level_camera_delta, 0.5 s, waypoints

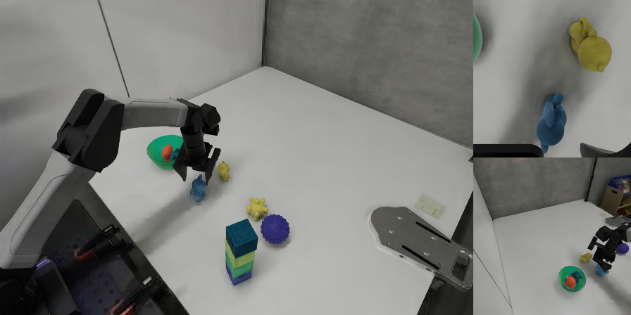R -128 620 550, 3 99 14, 97 1 -24, 73. Camera 721, 0 69 73, 100 0 0

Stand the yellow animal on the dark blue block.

R547446540537514485499
